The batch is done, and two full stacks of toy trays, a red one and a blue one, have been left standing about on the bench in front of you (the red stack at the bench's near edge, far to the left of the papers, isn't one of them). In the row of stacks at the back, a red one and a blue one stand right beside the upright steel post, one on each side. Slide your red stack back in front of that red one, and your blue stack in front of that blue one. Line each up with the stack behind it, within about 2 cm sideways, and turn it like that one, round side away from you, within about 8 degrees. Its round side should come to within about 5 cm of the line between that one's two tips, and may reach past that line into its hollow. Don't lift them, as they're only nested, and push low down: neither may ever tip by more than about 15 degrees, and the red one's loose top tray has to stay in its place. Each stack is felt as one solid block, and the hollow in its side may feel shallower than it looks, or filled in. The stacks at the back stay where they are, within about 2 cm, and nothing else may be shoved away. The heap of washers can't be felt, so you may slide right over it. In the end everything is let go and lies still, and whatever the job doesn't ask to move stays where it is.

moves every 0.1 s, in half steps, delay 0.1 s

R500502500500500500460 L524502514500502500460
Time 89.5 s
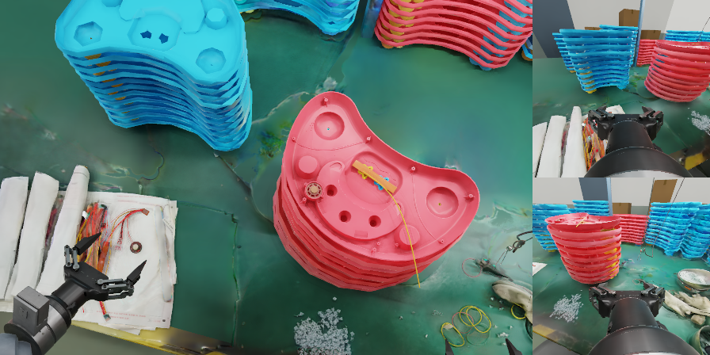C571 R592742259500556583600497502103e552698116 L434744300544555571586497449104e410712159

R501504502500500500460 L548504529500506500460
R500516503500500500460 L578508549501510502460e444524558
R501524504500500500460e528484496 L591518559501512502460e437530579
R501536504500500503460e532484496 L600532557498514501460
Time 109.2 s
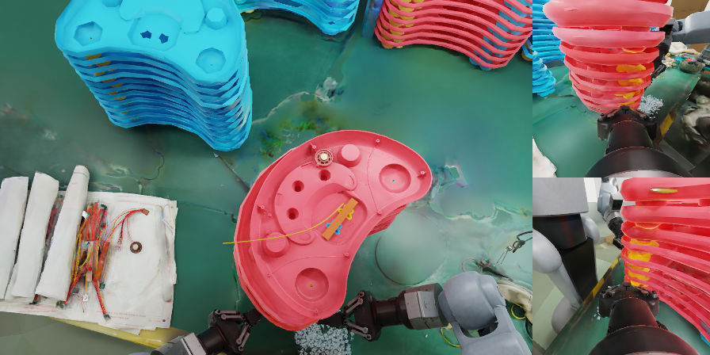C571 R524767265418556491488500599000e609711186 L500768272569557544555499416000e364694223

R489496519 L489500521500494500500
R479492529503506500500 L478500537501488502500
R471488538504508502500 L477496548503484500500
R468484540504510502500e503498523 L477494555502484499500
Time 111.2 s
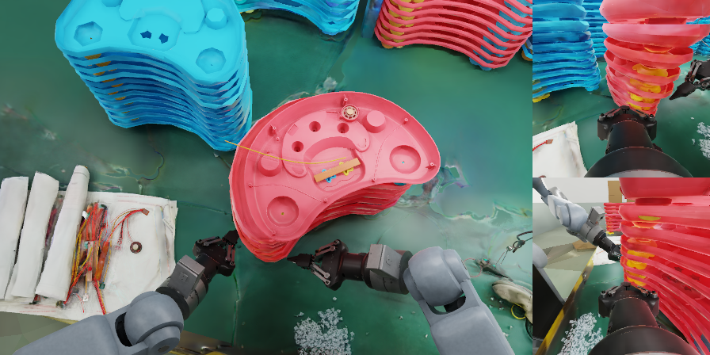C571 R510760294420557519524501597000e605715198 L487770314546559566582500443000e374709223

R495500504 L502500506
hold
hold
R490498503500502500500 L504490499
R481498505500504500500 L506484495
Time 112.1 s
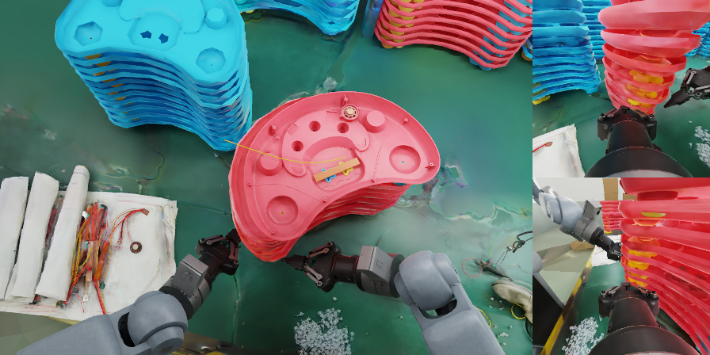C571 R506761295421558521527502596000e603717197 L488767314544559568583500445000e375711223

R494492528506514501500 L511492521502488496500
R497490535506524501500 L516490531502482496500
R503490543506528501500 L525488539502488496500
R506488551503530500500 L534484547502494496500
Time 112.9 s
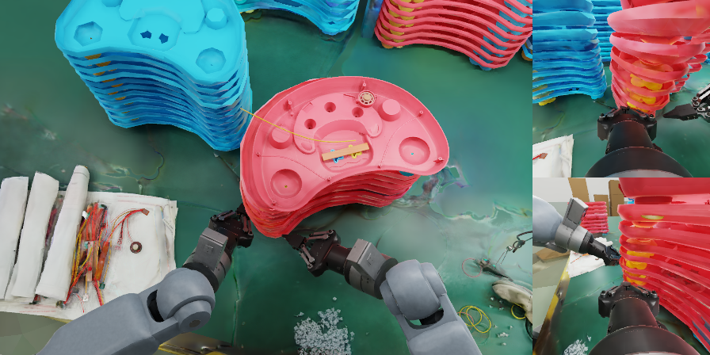C571 R508759310431556545555500583000e597723194 L493765331536558573590500456000e387722232

R521492550502516499500 L543484545500510497500
R522492551503516500500 L547484545501510494500
R526492553503516500500 L550482542501512494500e512486564
R527494552502516499500 L552484538499514496500e508478570
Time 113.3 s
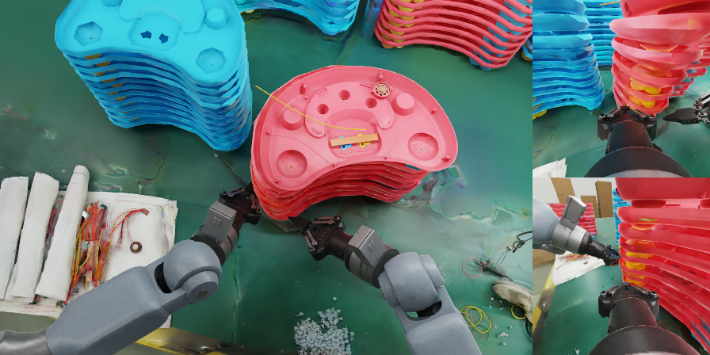C571 R511759318436556552563500578000e595724197 L498764340539558572588501452000e391722241

R527492552502516499500 L552480538500516497500
R529490551503516500500e501496522 L552482535500516497500
R531490550503516500500e507492522 L554484534501514494500
R534492547503514498500 L557484532501514494500e518478559
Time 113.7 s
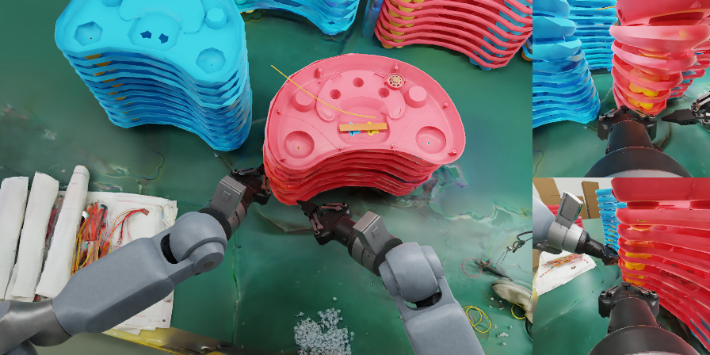C571 R516758328442556559572500570000e593725200 L505762350545557568583501444000e393718254

R534494547502512499500 L559484530499514496500e517472565
R534492547502512499500 L559482530500516497500
R537492548502512499500 L559482530499514496500
R538492546502512499500e510488525 L561482526499512496500
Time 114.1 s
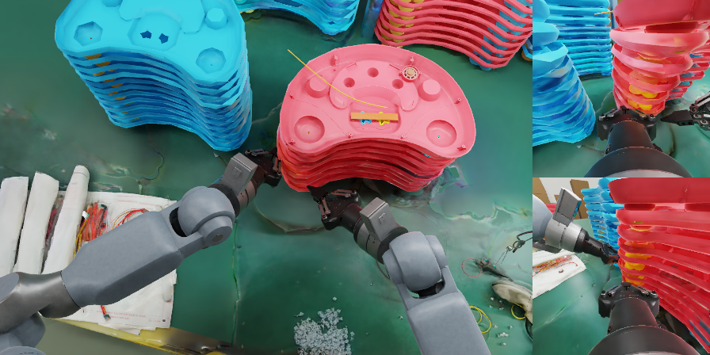C571 R522758335447557563576500565000e593724204 L512760359550558564579501438000e397714264

R538490546502510499500e517482525 L561482524499512496500e529478551
R539492544503508498500 L560484519499512496500e526472553
R532492536503508498500 L553484513500510497500
R528492529502506499500 L548488506500508497500
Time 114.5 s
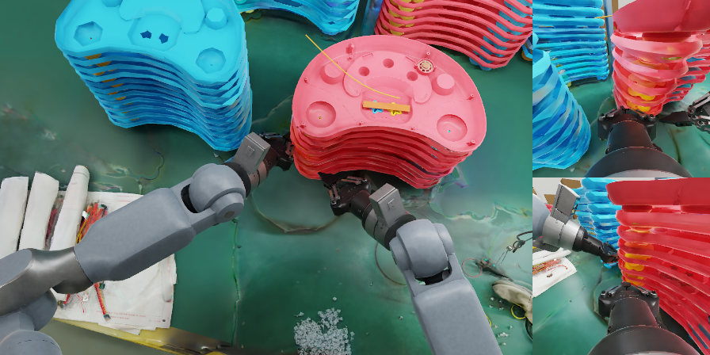C571 R527758342450557566580500560000e595722208 L519759366553558562576501435000e402710272

R515496516e515486509 L533490500499508496500
R504500505e517486502 L518492497499506496500e493474520
L514494492499504496500e492476516
L514494492
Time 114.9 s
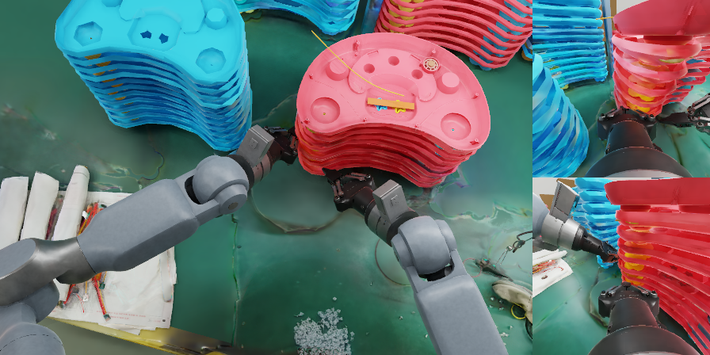C571 R529758343452557567581500559000e596721209 L521759367555557561575500433000e402708275

R500496503 L514494492
R500496503 L514494492
R501496502 L514494492
R501496502 L514494492
L514494492
L514494492
L514494492
L514494492
L514494492
L514494492
L514494492
R504498502 L509494483
R508496501 L506494472
R511496501 L503496468
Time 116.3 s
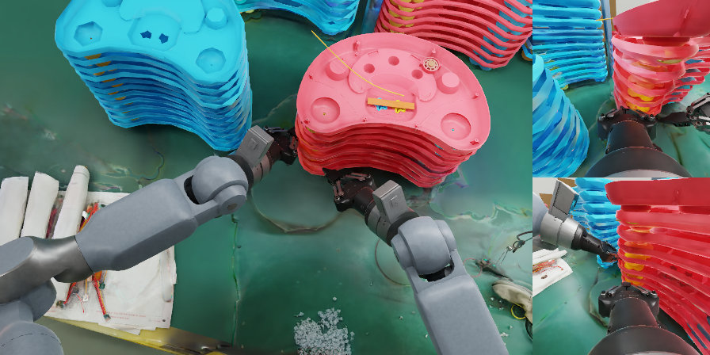C571 R529758343451557567580500559000e597720209 L520758365555557561575500433000e401707275

R513498500e521482501 L503498468499500498500e486488501
R513498500e527478502 L502500470e485484504
R514500502 L501498472
R515502506 L509498483
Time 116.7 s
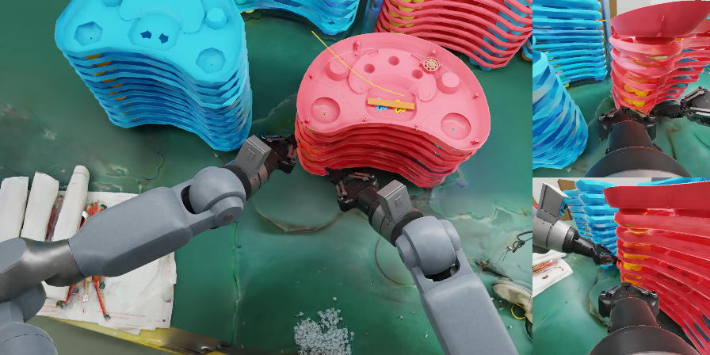C571 R530757343451556566580500560000e600717209 L519758361555557562575499434000e399705275

R517502509 L517500492500500500500
R528502516502504499500e520478507 L524502499499498498500
R537502519502506499500e525474509 L532500503e524494522
R553502523500506497500 L544498504499498498500e532494526
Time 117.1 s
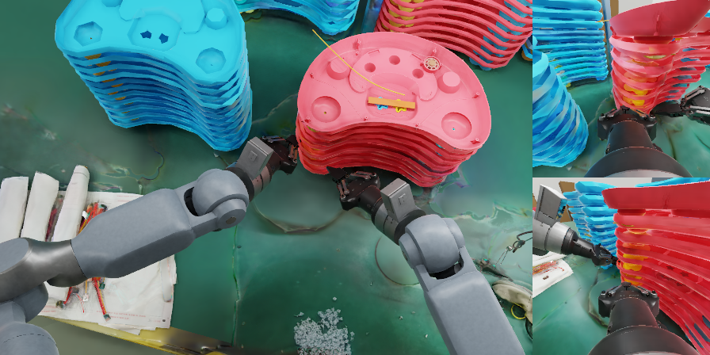C571 R531756344450556566580501560000e602715210 L520758362553557563577500436000e400706275

R562502525500508497500 L549496505500498500500
R570502525500508497500 L552494503499498498500
R567500524500508497500e522474506 L551496504498498497500
R568498523500508497500e524472504 L551496504499498496500
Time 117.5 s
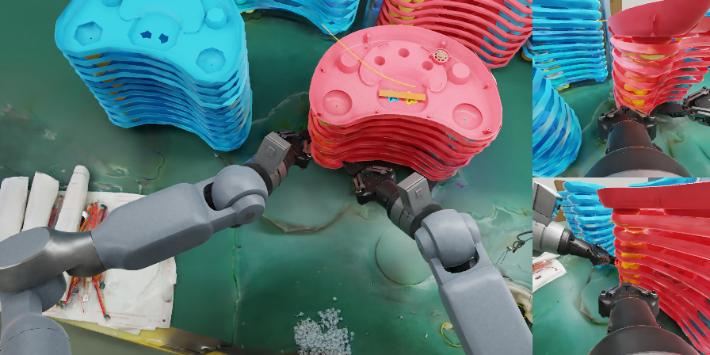C571 R542756348452556568582501557000e605711211 L528758365550557565579500439000e408706280

R568498523502506496500 L549494508e540496522
R567502522502508499500 L547496509499498498500e542492525
R568502523502510499500 L547494512
R570504522499512498500 L550494509500498500500
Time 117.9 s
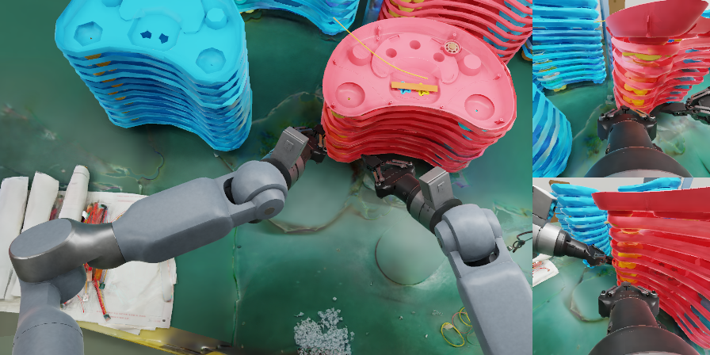C571 R552756351455556570584500554000e608708212 L535757369548557566581499441000e416706283

R571502523499512498500e514482505 L549496511
R571502523500516497500e512482503 L550498512500498497500
R571502523500518497500 L549496515500498497500
R565504523500522497500 L549498521499496498500e553490520
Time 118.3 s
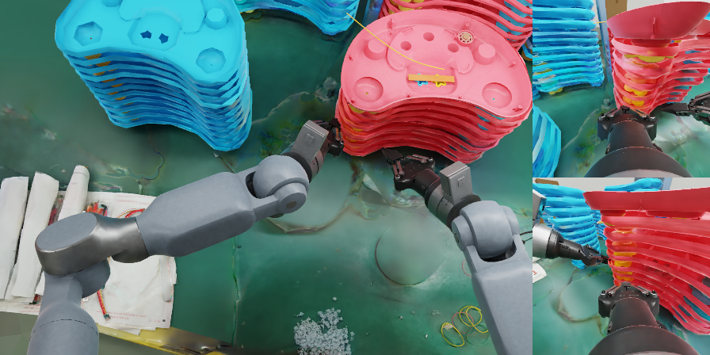C571 R563756355461556573588500547000e610706212 L543757373546557568583500444000e426706286

R567502524500524497500 L550496525e554484521
R560504519500524500500 L548496523500498500500
R556506517500524500500 L545498523
R547506512499520498500 L541498517
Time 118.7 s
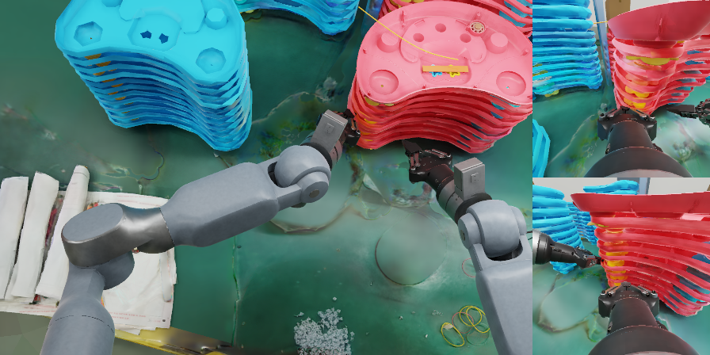C571 R573755359472556578594499534000e609707211 L550757378544557569584500447000e434705289

R537506509497516500500e505490504 L534496512500500497500
R520510503498510501500e511486501 L516498508
R508512497 L505500504e499484511
R502512496 Le496484511
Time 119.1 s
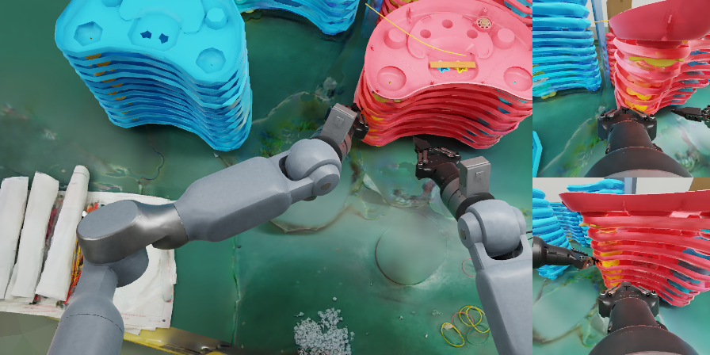C571 R578756361479556580597500525000e610706212 L553758381544557569585498447000e439704290

R502510496
R502510496
R502510496
R502510496
R502508496
R500508497
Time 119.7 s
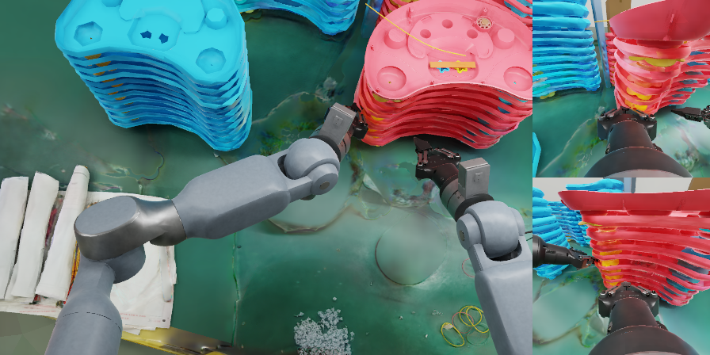C571 R579756360480556580597499524000e610706211 L553758381544557569585499447000e439702291

R498506497
R498504497
hold
hold
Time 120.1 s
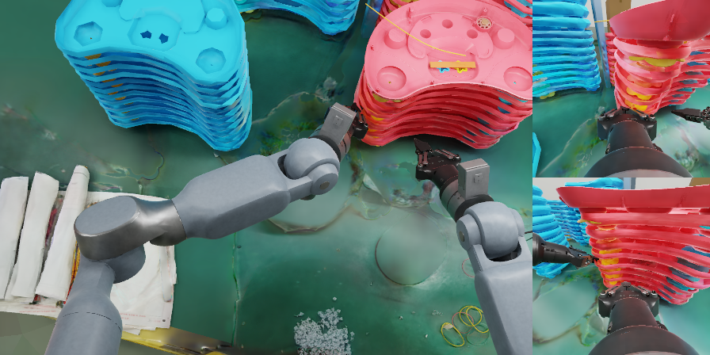C571 R579757360480556580597499524000e610706211 L553758381544557569585499447000e438701292

hold
R486500488500494500500 L496498521500510500500
R474500477500490500500 L490498543500522500500
R464502482502488499500 L490498566501528502500
R457500490502486499500 L491502577500532503500
R460500503500488500500e506486518 L498504570500528503500
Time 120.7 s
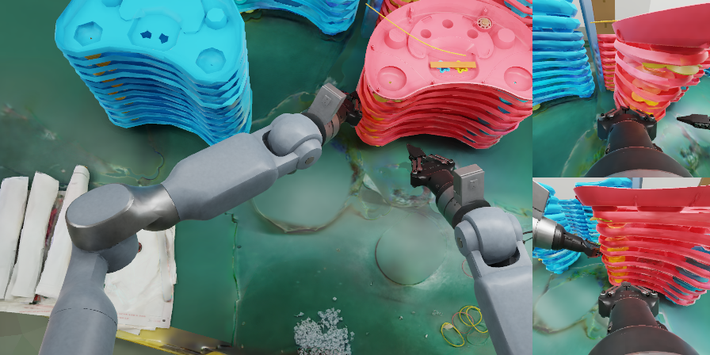C571 R572758356474557578595499532000e611705210 L555757390560557557570498429000e439695295

R468496517501490502500e504484528 L505504559502520503500
R489496516 L508508530502508503500
R500500507 L512506506
L515504491
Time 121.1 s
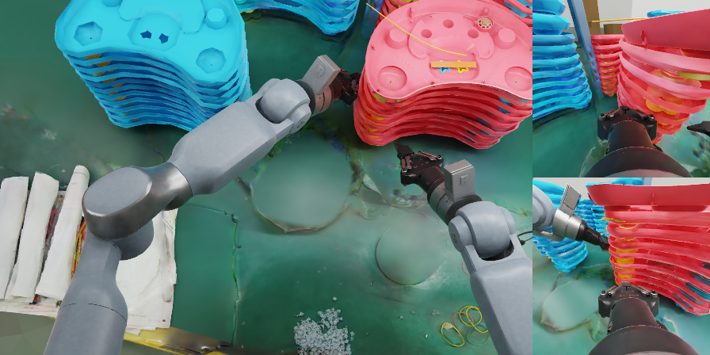C571 R568758358470556577593499537000e611703213 L556757398564556553564500423000e445690297

R500496503 L517504487
R500496503e509484505 L521502484
Re510482507 L524502482
R510500500 L530502477
